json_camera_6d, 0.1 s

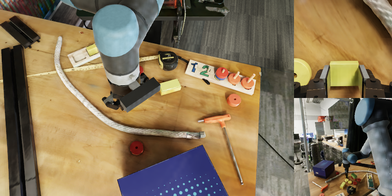R -54 12 595, 0 46 89, -79 54 -28, 29. Camera 559, 0 -45 -89
{"arm": {"position": [-0.054, 0.012, 0.595], "rotation": [0.607, 0.708, -0.361, -0.795, 0.540, -0.277], "gripper": 0.029}}

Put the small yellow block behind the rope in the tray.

{"arm": {"position": [-0.060, -0.014, 0.557], "rotation": [0.616, 0.702, -0.358, -0.788, 0.548, -0.281], "gripper": 0.000}}
